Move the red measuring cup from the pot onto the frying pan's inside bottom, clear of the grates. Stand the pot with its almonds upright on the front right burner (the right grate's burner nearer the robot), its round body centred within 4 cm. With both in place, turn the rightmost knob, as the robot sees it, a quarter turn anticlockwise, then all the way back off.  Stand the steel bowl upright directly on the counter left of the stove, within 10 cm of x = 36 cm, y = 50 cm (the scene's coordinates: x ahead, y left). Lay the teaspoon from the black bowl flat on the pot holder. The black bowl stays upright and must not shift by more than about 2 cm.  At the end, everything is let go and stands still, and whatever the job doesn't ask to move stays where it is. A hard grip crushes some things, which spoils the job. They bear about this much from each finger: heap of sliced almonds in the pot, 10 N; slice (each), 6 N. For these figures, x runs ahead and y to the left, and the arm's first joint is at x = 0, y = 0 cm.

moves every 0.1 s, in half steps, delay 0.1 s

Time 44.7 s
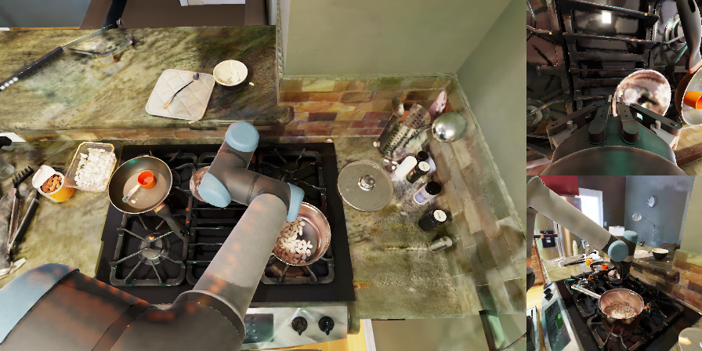C562 R471711348476597502403476498007

R500500500500500500494
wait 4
R500486500
R500474500
R500436500
R500408500
R484386494
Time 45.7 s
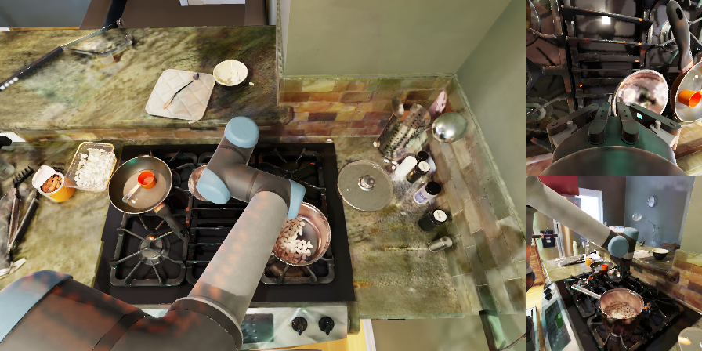C562 R471705348476597501403476498006

R467390486
R430420469
R403448458
R375478443
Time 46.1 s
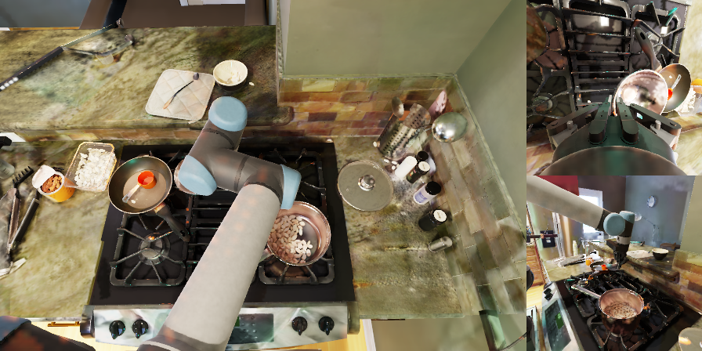C562 R463688344476597501403476498006

R364490438
R359500434
R358500435499500498494
R359502434
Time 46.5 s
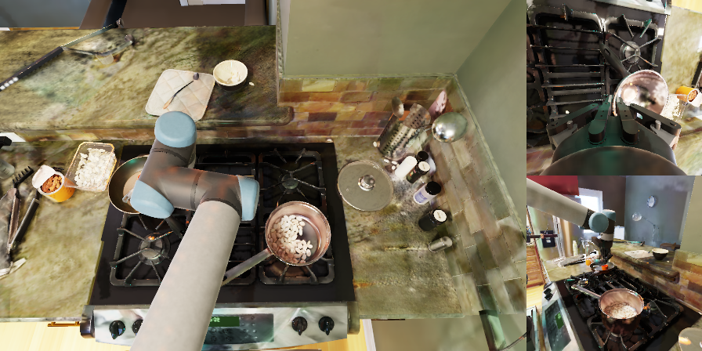C562 R439686333477597501403477498006

R359502434
R359502434
R359500434
R358502432
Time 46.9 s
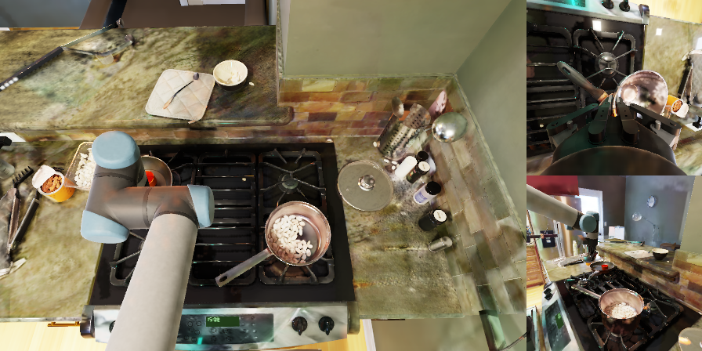C562 R413687321477597501403477498006

R360502431499500498494
R359502434
R359504434
R363514436
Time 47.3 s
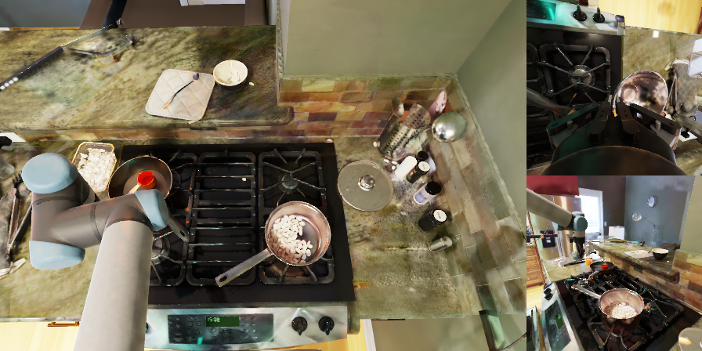C562 R387687309478598500402478499006

R363524436
R389550450499500498494
R413570461
R456606481
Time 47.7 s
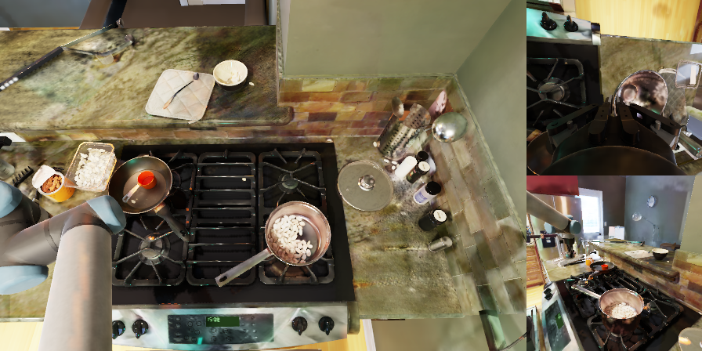C562 R364693298478598500402478499006

R479628490
R497628499
R497612499
R499576498
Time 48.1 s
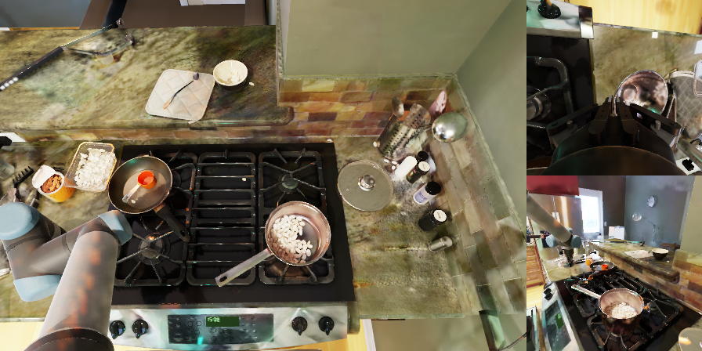C562 R360715296478598500402478499006

R501554497
R501522497
R502512499
hold
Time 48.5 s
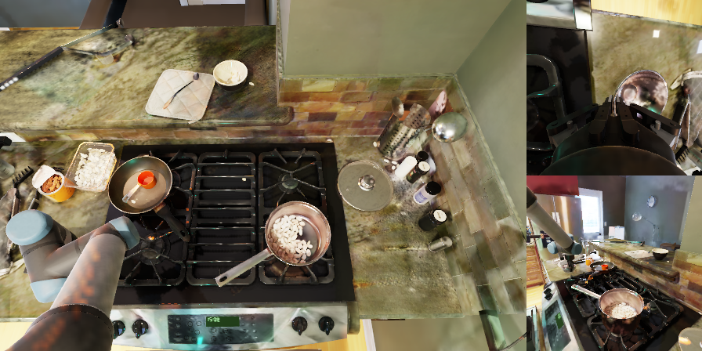C562 R360723296478598500402478499006

hold
R502500499500500500522
R502500499500500500522
R500500500500500500522
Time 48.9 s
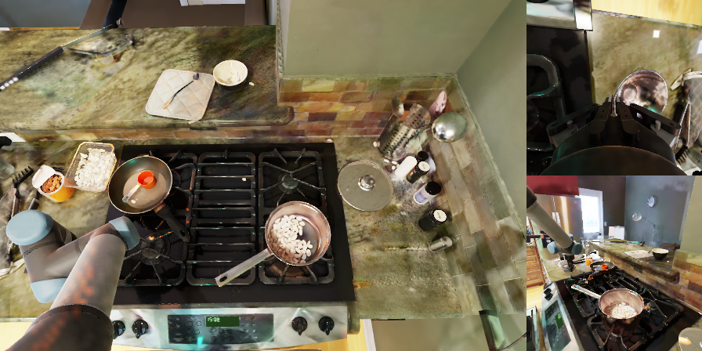C562 R360724296479598499402479499012

R500500500500500500511
hold
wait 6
R503488501
R506478501
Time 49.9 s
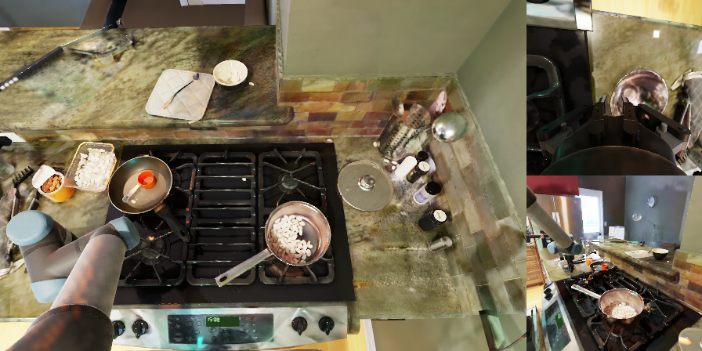C562 R360724296479598499402479499028

R513450501
R521430503
R540402503
R557390504
